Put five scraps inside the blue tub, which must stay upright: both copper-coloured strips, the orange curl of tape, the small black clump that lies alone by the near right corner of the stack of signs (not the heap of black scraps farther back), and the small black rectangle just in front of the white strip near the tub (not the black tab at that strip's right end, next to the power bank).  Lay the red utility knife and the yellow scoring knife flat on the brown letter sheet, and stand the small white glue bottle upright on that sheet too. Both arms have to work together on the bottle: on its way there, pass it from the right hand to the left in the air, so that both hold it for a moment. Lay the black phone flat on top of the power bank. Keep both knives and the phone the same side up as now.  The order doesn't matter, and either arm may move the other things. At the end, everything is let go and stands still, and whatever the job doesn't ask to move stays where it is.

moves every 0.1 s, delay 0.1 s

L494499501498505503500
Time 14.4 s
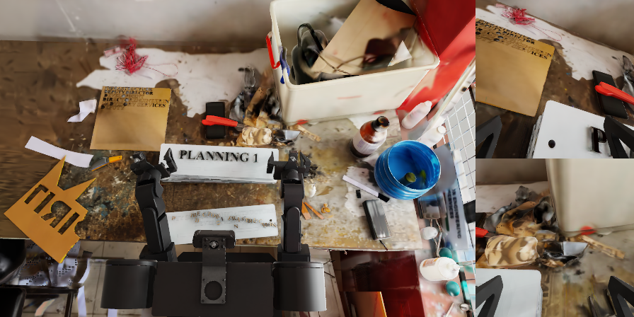C568 R549777366501537593600502498099e559800256 L433775366501536593595470510099e432802257

L488497502497511505500
L473494504496515510500
L465493506494517512500
L462493508494518513500
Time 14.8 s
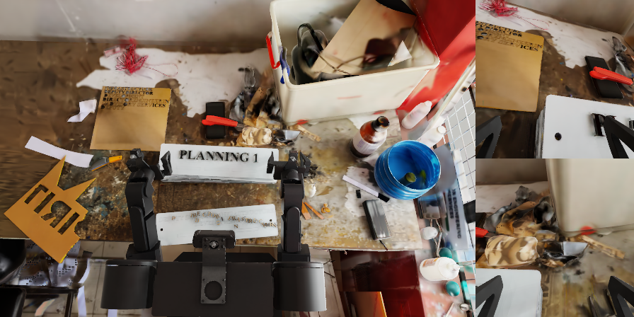C568 R549777366501537593600502498099e559800256 L431775366518543588597477492099e418799259

L462494508494519513500
L462499508493519513500
L461502508493518513500
L461506508492518512491
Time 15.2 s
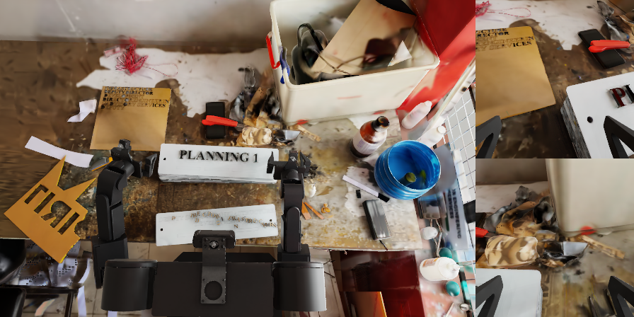C568 R549777366501537593600502498099e559800256 L420774367536555575592491462099e391787264

L462508508492518512491e446451514
L463513508491519512486e452448517
L462516507490519512491
L462517509491518511484
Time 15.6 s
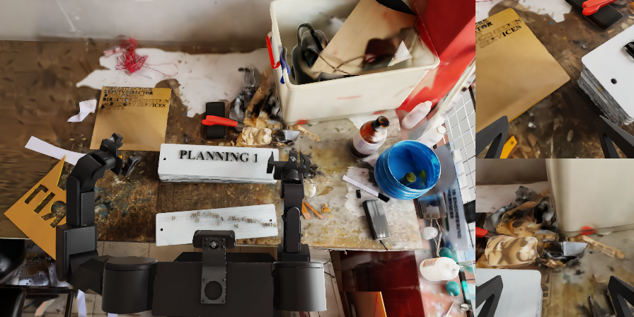C568 R549777366501537593600502498099e559800256 L408777368546569556576502435083e371769270

L464519508491518510489
L463519508491517510484
L464519507491516510490e490462535
L468516507492513508487e493465533
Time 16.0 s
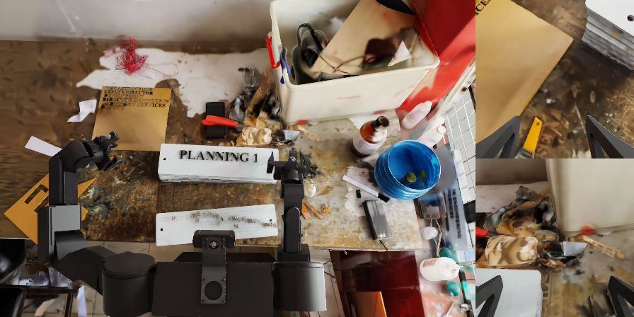C568 R549777366501537593600502498099e559800256 L397785369548582532551505414061e365755282

L469514505493511508492
L475511505494508506491
L482508505495506504495
L492507505497505502495
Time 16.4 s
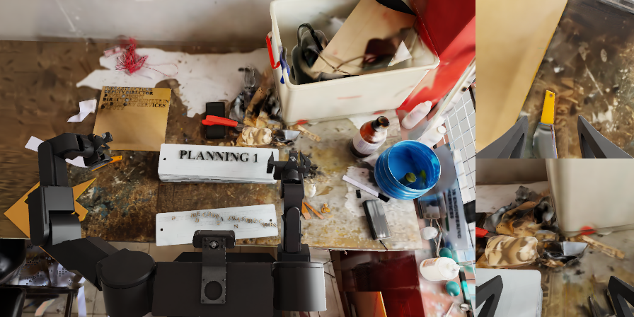C568 R549777366501537593600502498099e559800256 L386790370541589517534502406047e364745293

L498506506498504500500
L500504505498504500500e496475512
L495497502499503501500
L487495500500500503500
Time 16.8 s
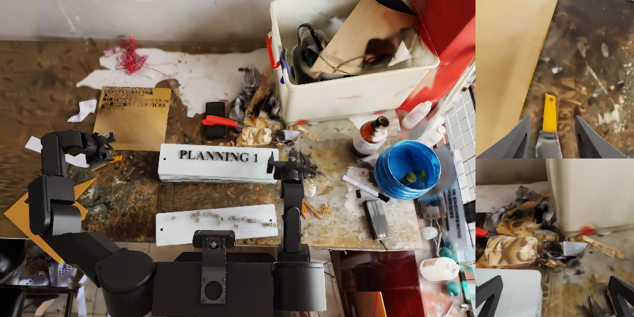C568 R549777366501537593600502498099e559800256 L387794372542590511526499404043e365740299

L493496499
L497497501
L498496502
L498495502
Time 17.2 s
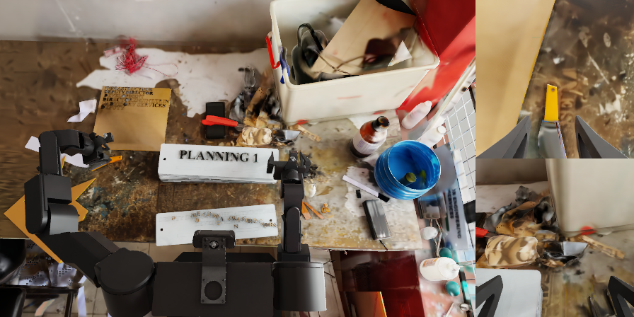C568 R549777366501537593600502498099e559800256 L385793371540591510526499404043e364737299

L498496502
L498497501
L498498500
L499498500
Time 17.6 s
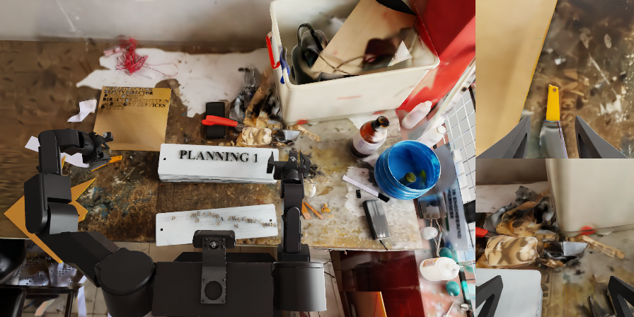C568 R549777366501537593600502498099e559800256 L384793371540591510527499404043e364737299

hold
hold
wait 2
L500503500
L500506500
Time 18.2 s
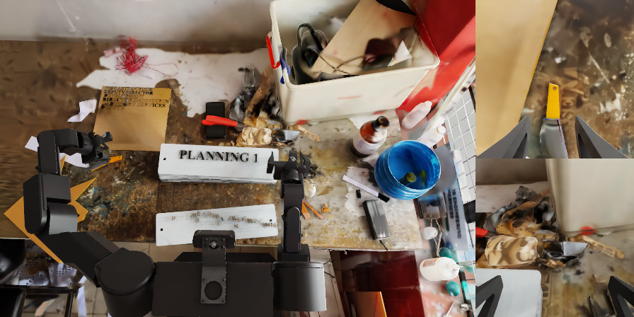C568 R549777366501537593600502498099e559800256 L384793371540591511527499404043e364736299

L500507500
L503509500
L502511499
L503510499e499495501
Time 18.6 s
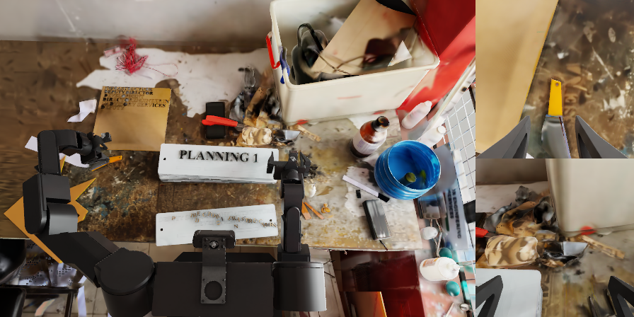C568 R549777366501537593600502498099e559800256 L382794372539591512527501404043e364736299

L504512498e499494501
L500512496498501503500
L498505499
L501505499
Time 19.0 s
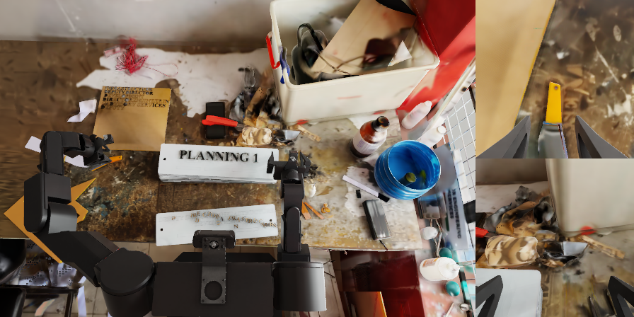C568 R549777366501537593600502498099e559800256 L383798371540591511528499404043e364735300

L501509499e499493501
L503508499e499491502
L498509495498502503500
L500506500
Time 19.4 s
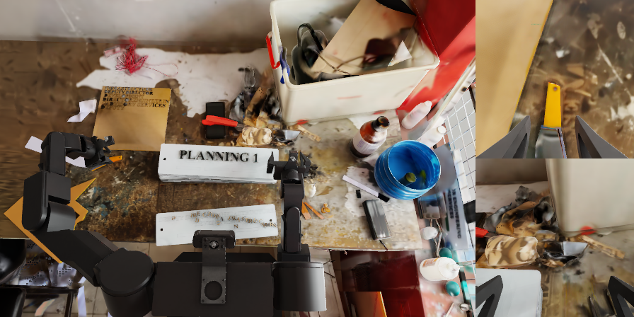C568 R549777366501537593600502498099e559800256 L383801371540591511529499404043e364734300

L502505501
L504507501e500493503
L504510500e501492505
L500508497
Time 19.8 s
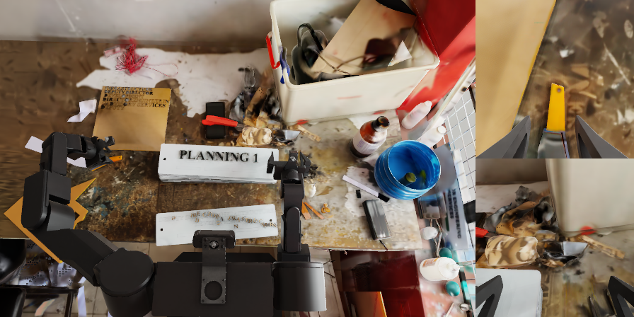C568 R549777366501537593600502498099e559800256 L383803372541591512529499404043e364733301

L499505498
L499505499
L500506499
L501507499e500494503
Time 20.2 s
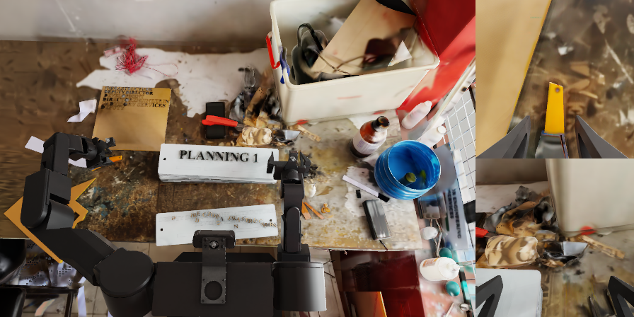C568 R549777366501537593600502498099e559800256 L383804372541591512528500404043e364732302

L502508499e501493504
L499506497
L498505499
L499506499
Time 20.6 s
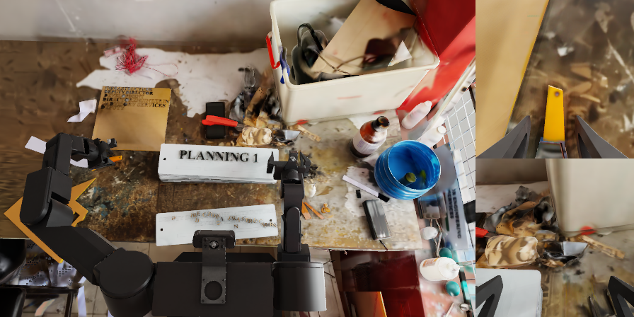C568 R549777366501537593600502498099e559800256 L384806372541591511528500404043e365730303

L499507499
L500500500500500500500
hold
hold
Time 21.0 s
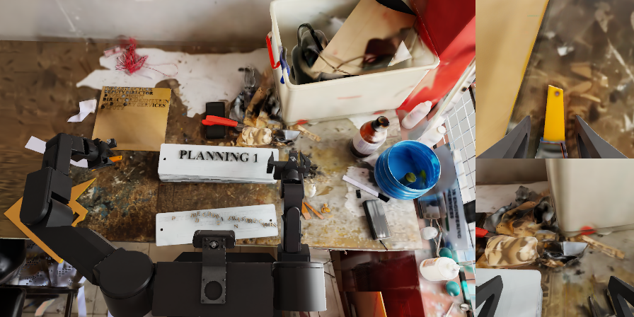C568 R549777366501537593600502498099e559800256 L384806372541590512527500404043e365730303

hold
L500501500500500500460
L500501500500500500460
L500501500500500500473
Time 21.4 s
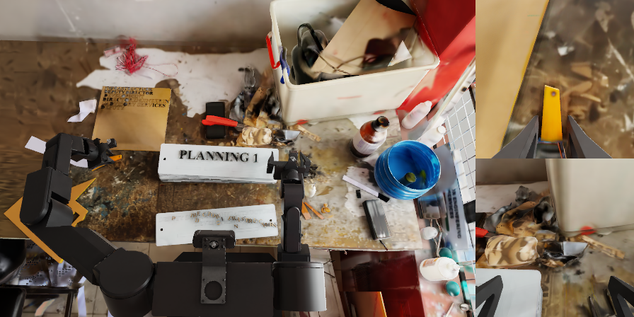C568 R549777366501537593600502498099e559800256 L384806372541590512528500404025e365730303

L500501499500500500478
L500501499500500500478
L500502499500500500478
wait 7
L500488499
L499475499
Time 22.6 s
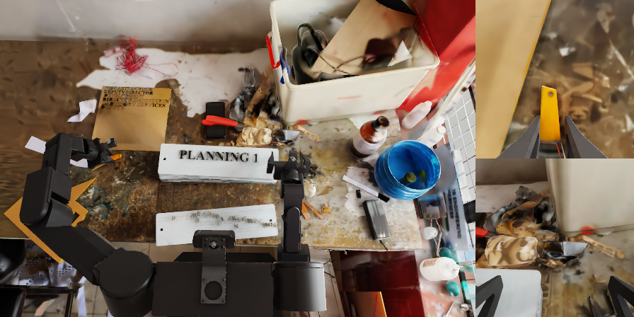C568 R549777366501537593600502498099e559800256 L384806372541590512528500404023e365730303

L502467508501496500490
L506464520503492500490
L512474532504486501490
L516485535502480500490
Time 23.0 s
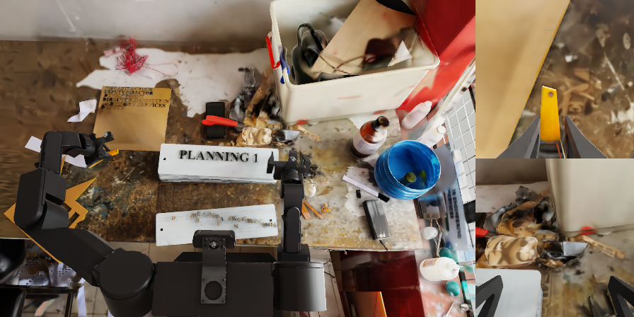C568 R549777366501537593600502498099e559800256 L384797375539591516540499408023e363727301

L518495532500480501490
L523495536501479499490
L530497537501481499490
L536499538501481498490
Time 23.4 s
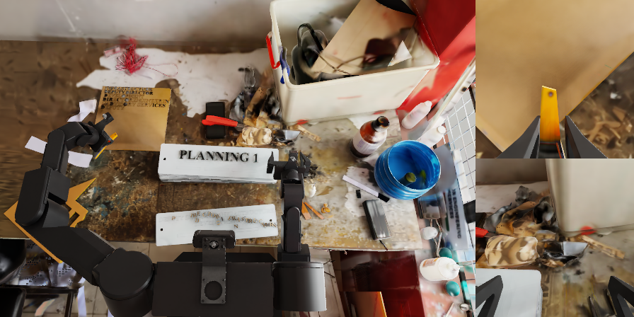C568 R549777366501537593600502498099e559800256 L384794389527592530572501430023e364728303

L537499538501480497490
L534498537501480498490
L533498535502482498490
L533497534502483498490
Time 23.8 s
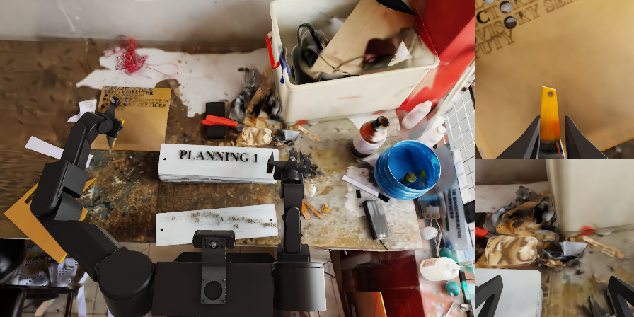C568 R549777366501537593600502498099e559800256 L390795401516592537590502457023e370732309

L529500530501485498490
L526504528502488498490
L515510521501492499490
L508514514501496499490
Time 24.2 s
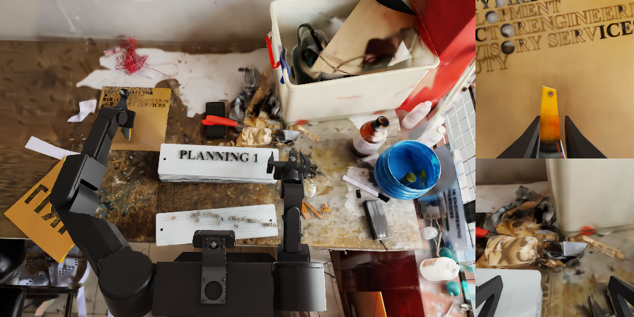C568 R549777366501537593600502498099e559800256 L399799412507591541598501481023e379737317

L502513508
L504513504
L506512502
L508512501
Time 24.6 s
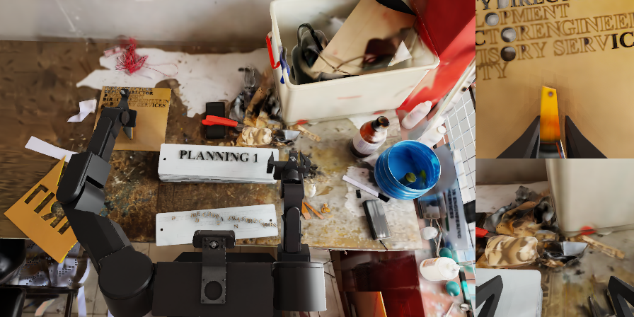C568 R549777366501537593600502498099e559800256 L398803414506590543599501484023e382739319

L508507502
L508503502
L509502503500501499528
L509502503500501499528
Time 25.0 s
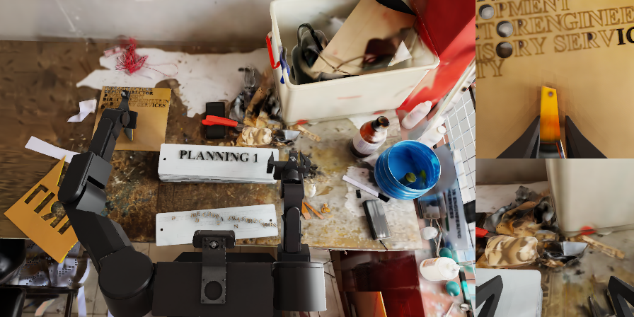C568 R549777366501537593600502498099e559800256 L398805414506590542599501484024e383740320

L509502502500501500524
L509502502499501500506
L508501502
L504500502
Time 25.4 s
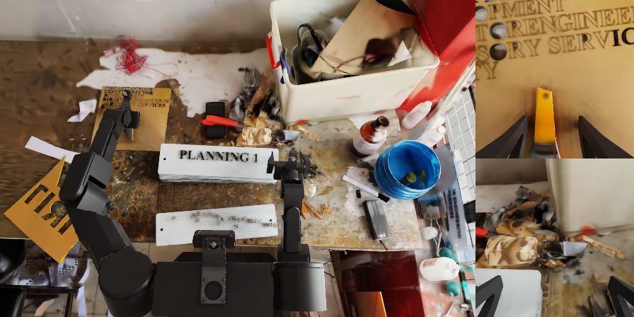C568 R549777366501537593600502498099e559800256 L400805414506590542599501484049e383740320

L502499502
L502499501
L502499501
L502499501
L502499501
L502500501
L502499501
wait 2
L502485501
L502470501
L508457502503504500500
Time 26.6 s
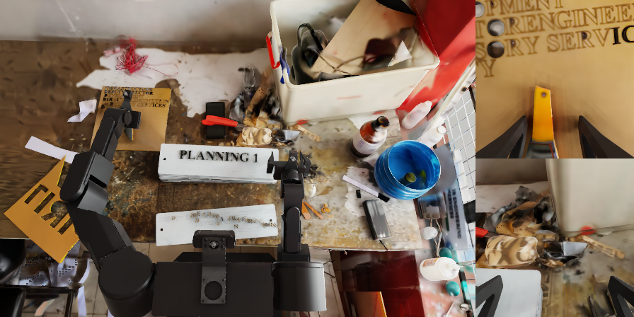C568 R549777366501537593600502498099e559800256 L400805414505591540599501484049e384740320

L513448504505507500500
L525457502505513502500
L540470500505519503500
L556481497504524504500
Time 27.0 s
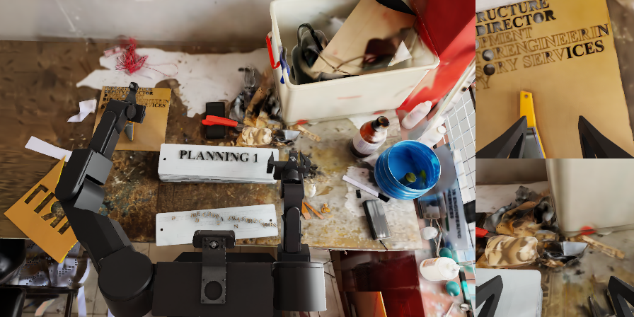C568 R549777366501537593600502498099e559800256 L410791414510591541596502471049e383736321

L563487496504526505500
L571487498504528504500e520502515
L572486498504528504500e524502518
L568486499504525503500
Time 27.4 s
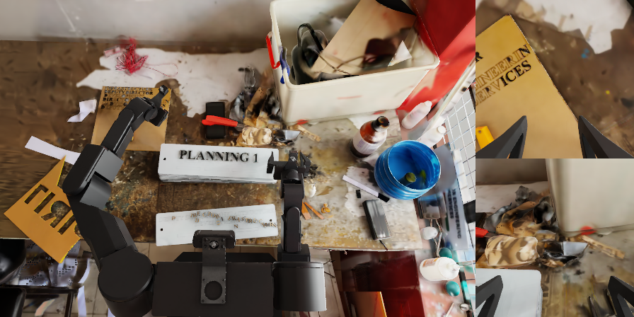C568 R549777366501537593600502498099e559800256 L434789412518591538578510438049e388736325

L563485500505525504500
L562486500504525504500
L560490499503524505500
L556495501503523505496
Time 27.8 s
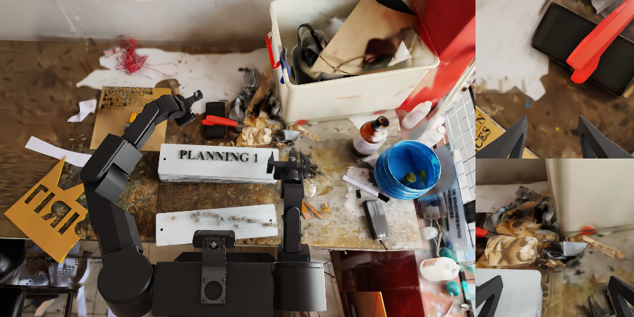C568 R549777366501537593600502498099e559800256 L463786410528590533549516414049e401734333

L554496501503523505500
L545502503503518505500e543491516
L538507504502515504500e541493513
L527512503500511502500
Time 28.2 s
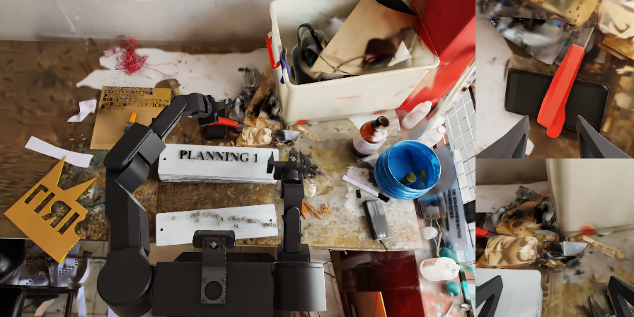C568 R549777366501537593600502498099e559800256 L486787408533591526516522404046e418730341

L517510507501507503500
L507507507502504503500
L505506505501502502500
L502503504501502502500
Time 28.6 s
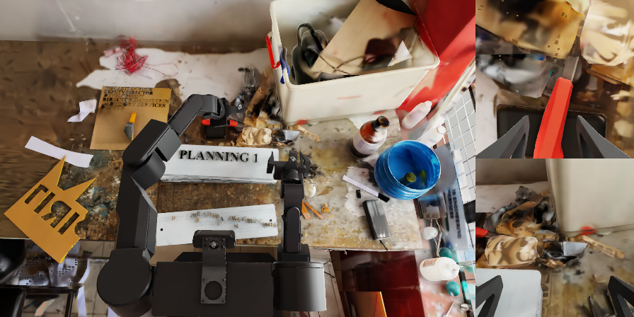C568 R549777366501537593600502498099e559800256 L496792408535591523503523403046e431728343

L501500505501502502500
L498497505
L495496505
L493497504
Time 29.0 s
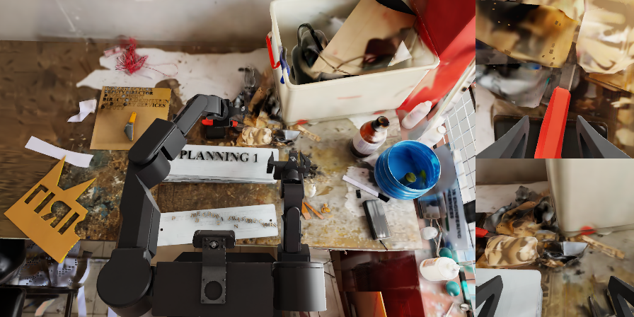C568 R549777366501537593600502498099e559800256 L499793408535591522500523403046e435727344

L493497504
L493497504
L493497504
L494496504
L496497503
L498499501
L497500501
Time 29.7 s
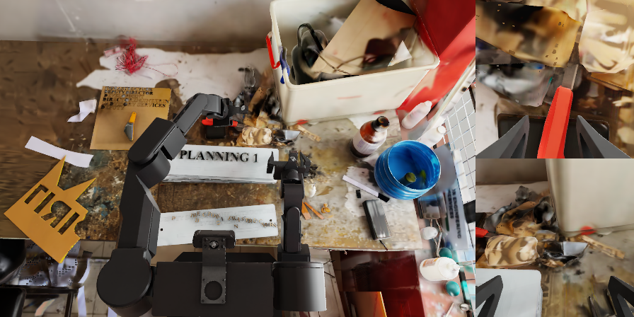C568 R549777366501537593600502498099e559800256 L499792409534591522500524403046e435727344

L498500500
L498501500
L498500500
hold
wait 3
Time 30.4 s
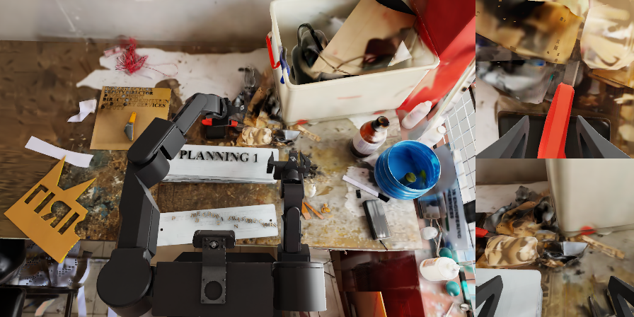C568 R549777366501537593600502498099e559800256 L498792409534591523500524403046e434727344

hold
L504510498500503499500
L506520498500505499500
L504525497499504502500
L507523497498502502500
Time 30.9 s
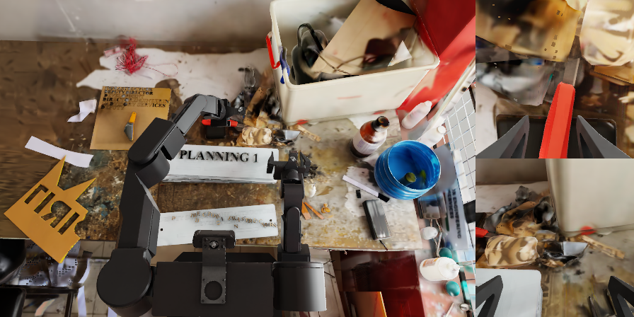C568 R549777366501537593600502498099e559800256 L497796410536591522497525403046e435727344

L510519495
L506518496
L503517496
L504516495
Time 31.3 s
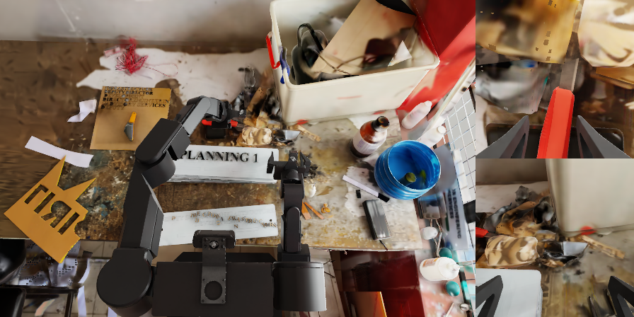C568 R549777366501537593600502498099e559800256 L497800410536591521495525403046e440727344

L507511494
L507508495
L507507495499501500460
L506507495499501500460
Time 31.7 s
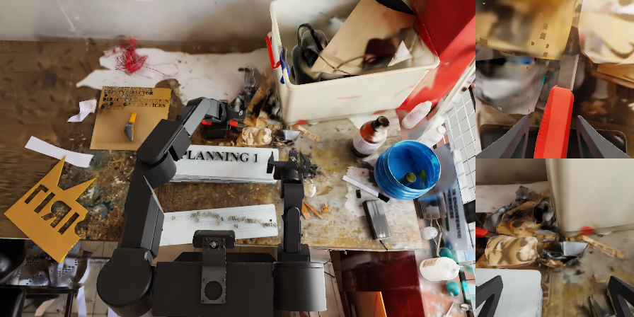C568 R549777366501537593600502498099e559800256 L497802410535591521495525403039e441728344

L507506495499501500470
L506506495499501500470
L507506495499501500470
L506506495
L506506495
L506506495
L506506495
L506506495
L506506495
L506506495
L506506495
L506493495
L505480495
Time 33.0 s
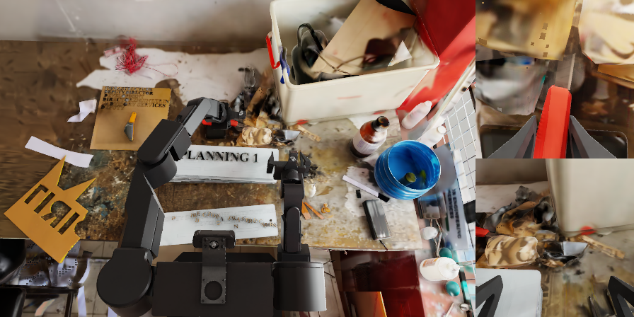C568 R549777366501537593600502498099e559800256 L497802410534592521495524403031e440728344

L498470498500498498490
L489465504501494497490
L467474510502486498490
L458484510502480498490
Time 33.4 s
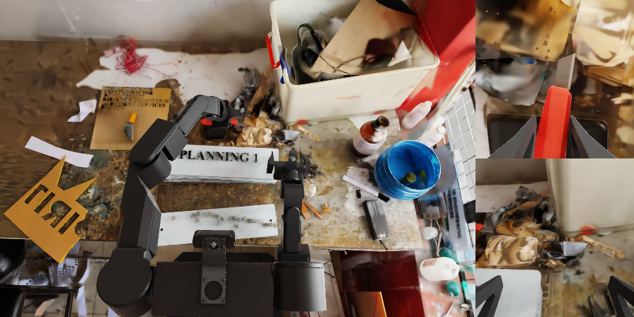C568 R549777366501537593600502498099e559800256 L495794409531592522503523403031e433728343

L454494504501479497490
L453501501500478498490
L454498502501477498490
L455493505502478498490e467519483
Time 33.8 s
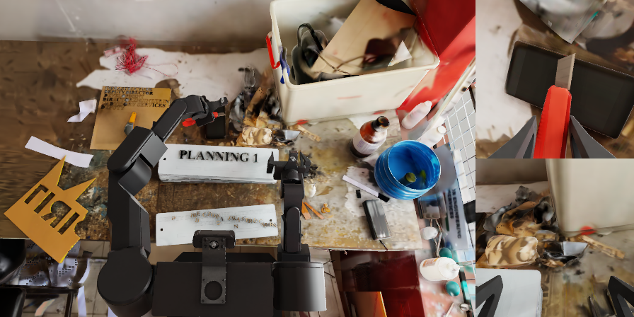C568 R549777366501537593600502498099e559800256 L475793413520592533537524410031e416734339

L454494505501478498490
L453496506501476497490
L450496505501476498490
L449495506501476499490
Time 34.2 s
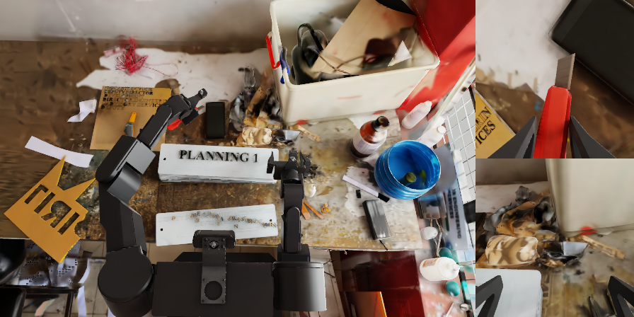C568 R549777366501537593600502498099e559800256 L456793416508592539566525429031e406740334

L450496506501477499490
L450496506501477499490
L450497506501477500490
L451498506501478500490
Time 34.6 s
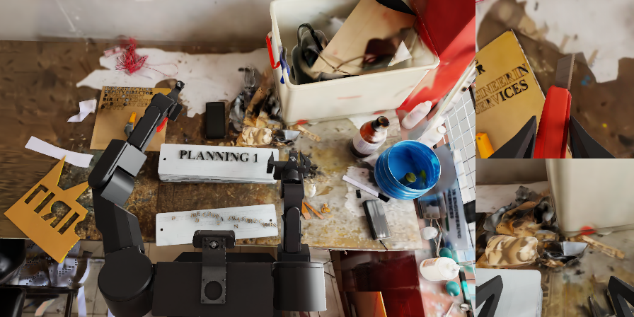C568 R549777366501537593600502498099e559800256 L437791419495591540586524456031e401742331

L457506505500481500490
L460512503500484500490
L472519501499490500490
L484524499499495500490
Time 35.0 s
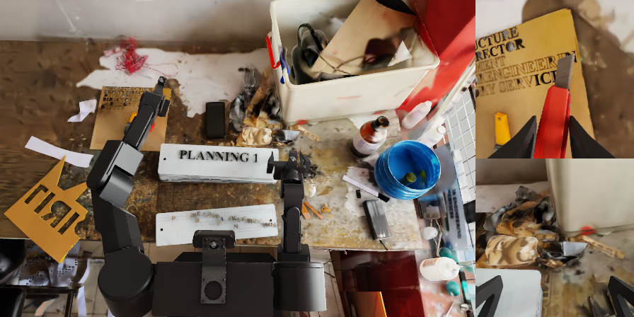C568 R549777366501537593600502498099e559800256 L424793421486591539594525477031e400742330

L491522499499497500490
L496518498
L501511500
L503508500
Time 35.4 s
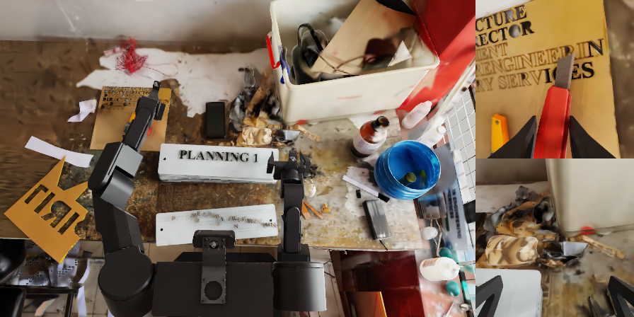C568 R549777366501537593600502498099e559800256 L419801421484591538595525481031e400744330

L502505500
L501504500
L501502500500500500528
L502501500500500500528
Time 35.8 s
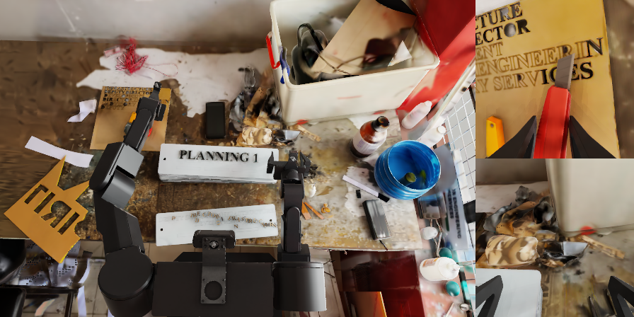C568 R549777366501537593600502498099e559800256 L419802421484591538595525481032e401745330

L502501501500500500525
L503501501500500500506
hold
hold
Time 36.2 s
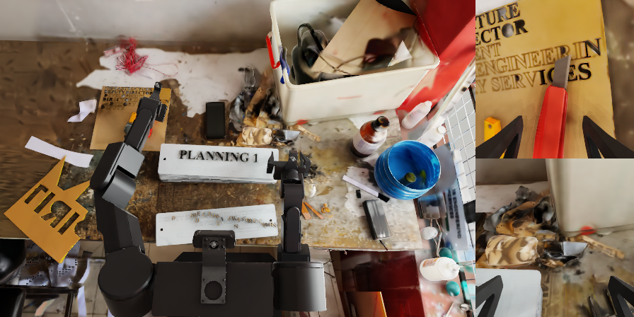C568 R549777366501537593600502498099e559800256 L420802421484591538595525481058e402745330

hold
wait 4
R503487496498497499500 L500486500
R506474493497494499500 L500472500
R515453490499491496500 L506456499504504497500
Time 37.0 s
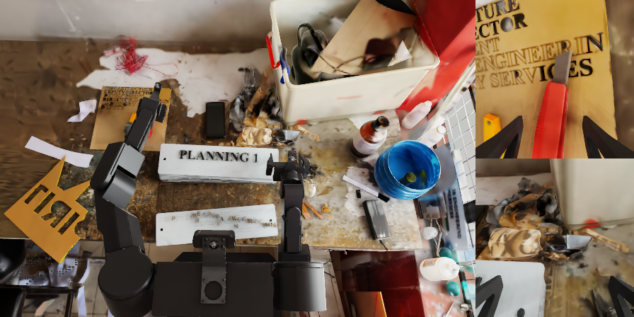C568 R548778365497543590600503502099e561799257 L420802420483592535595525481058e401744330

R521443487499489495500 L511443498508507495500
R528453478498486494500 L516445488512512490500
R533468470495483493500 L529454478514517486500
R541487464492483491500e584450469 L536467467513519486500
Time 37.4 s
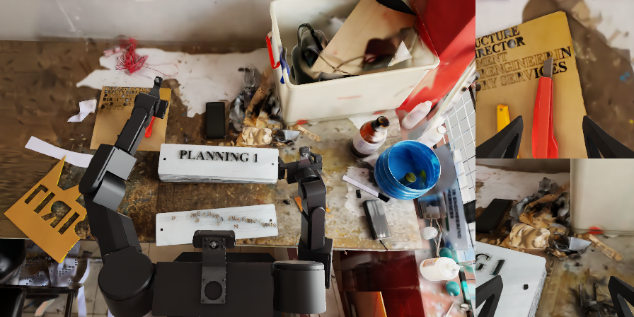C568 R553762357478550584597502524099e580791260 L427785417497590544595517472058e393744325

R542500461490482490500e584438454 L539476462512520486500
R542513459487482489500 L539472463513520486500
R541512465488483492500 L535469464514519486500
R539513472488487495500e540441465 L535472463514519486500
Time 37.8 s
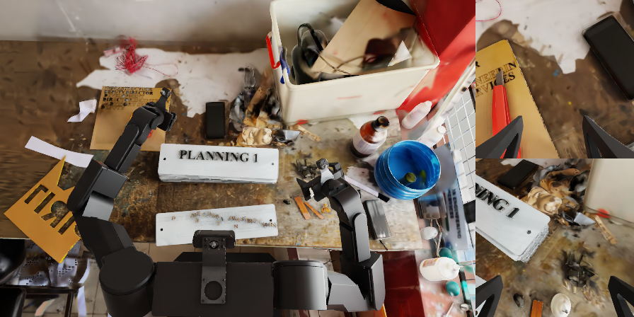C568 R565761340460563566584497554099e608770245 L443776404529579554586503449058e384750315

R537514476489490494500e535440471 L536478461512518487500
R529517480491492494482 L538482459512518487507
R521519487493495498482 L539483458512519486507
R511519494496498500478e504489492 L537489457511518487510
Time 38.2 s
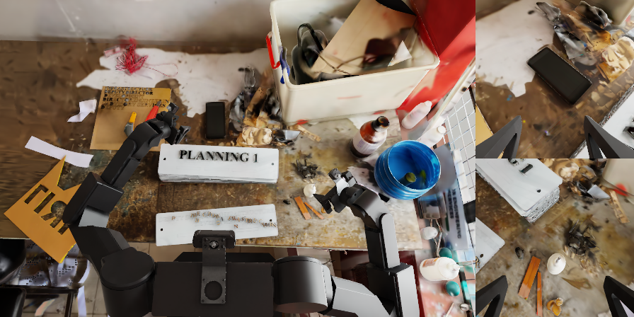C568 R576765330455573551573498568085e619752235 L459769390559559555570497428062e380755307

R508517499497502500487e502493495 L534493460510516488507
R506514498497501498486 L531496463509515490509e503518485
R503512499498500499493 L529496467508513491506e506518488
R503510499 L526495474506510491507
